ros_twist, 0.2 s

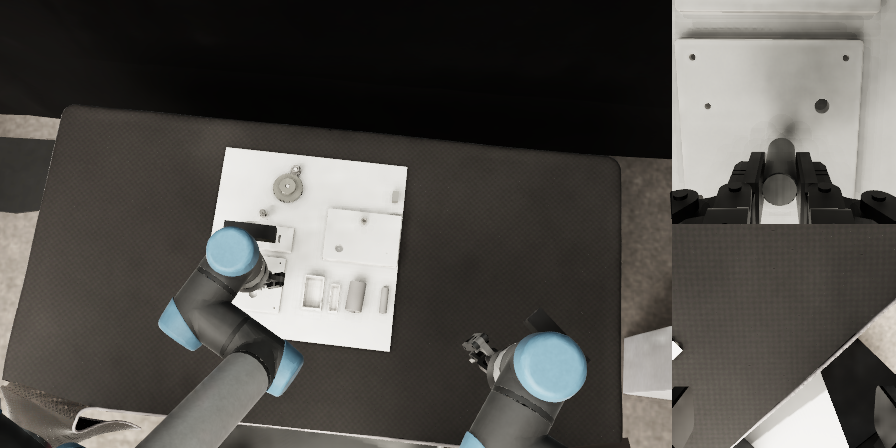R 323 -254 316, -2 -1 -100, -67 -75 2, 85. L 461 166 71, 1 0 -100, 1 -100 0, 15. Camera 246 -26 1381, 26 4 -97, 13 -99 0

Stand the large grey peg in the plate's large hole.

right_twist: {linear: {x: 0.000, y: 0.000, z: 0.000}, angular: {x: 0.00, y: 0.00, z: 0.00}}
right_gripper: {position: 0.085}
left_twist: {linear: {x: 0.002, y: -0.005, z: 0.001}, angular: {x: 0.00, y: 0.00, z: 0.00}}
left_gripper: {position: 0.000}
